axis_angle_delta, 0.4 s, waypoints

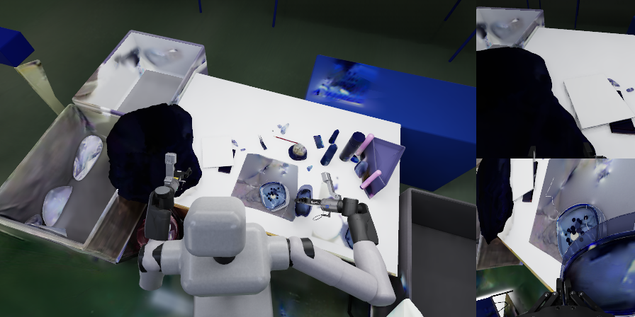R 291 -333 150, 36 67 -65, 1 -70 -72, 2. L 468 229 174, 80 -10 -60, -13 -99 0, 70. Camera -143 -33 1335, 50 -2 -87, -4 -100 0

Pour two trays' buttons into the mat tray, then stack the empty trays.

right position: -2.9 -5.5 -1.9; rotation: -0.70 0.67 -0.26 12.0; gripper: 0.0
